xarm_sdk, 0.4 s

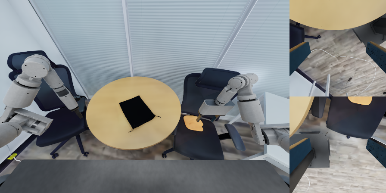R 407 -422 196, 0 0 -100, -1 -100 0, 94. L 407 428 285, -7 -1 -100, -64 -76 5, 94. Base. Camera 60 0 763, 72 0 -70, 0 -100 0
right.set_servo_cartesian([406.9, -422.4, 195.6, 179.8, 0.2, -0.6])
right.set_gripper_position(850)
left.set_servo_cartesian([407.3, 427.9, 284.8, 177.2, 2.5, -40.3])
left.set_gripper_position(850)
base.move(0.0, 0.0, 0.0)

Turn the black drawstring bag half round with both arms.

right.set_servo_cartesian([406.9, -422.5, 195.6, 179.8, 0.2, -0.6])
left.set_servo_cartesian([407.3, 427.9, 284.9, 177.2, 2.5, -40.2])
base.move(19.3, 6.7, 0.1)
